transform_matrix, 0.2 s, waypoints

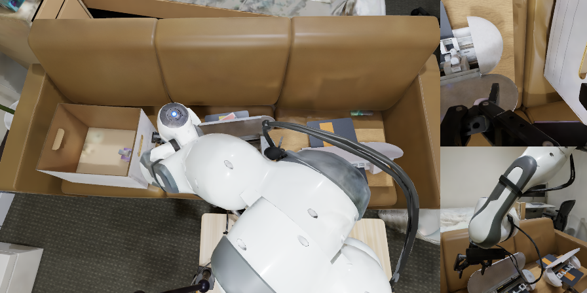R 402 418 377, 6 24 -97, 3 97 24, 88. Camera 155 203 1242, 26 4 -96, 0 -100 -4
matrix: -0.997 0.035 0.063 0.402 0.049 0.970 0.239 0.418 -0.053 0.241 -0.969 0.377; gripper: 0.088

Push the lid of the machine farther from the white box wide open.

matrix: -0.998 0.008 0.063 0.394 0.022 0.976 0.218 0.323 -0.060 0.219 -0.974 0.385; gripper: 0.089
